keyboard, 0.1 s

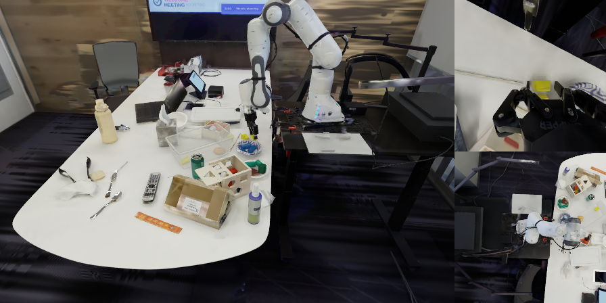R 162 808 1399, 20 98 -3, 25 -8 -96, 66. Camera 838, 0 55 84, 100 0 0

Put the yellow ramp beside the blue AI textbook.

> a6 r23 s5 x14
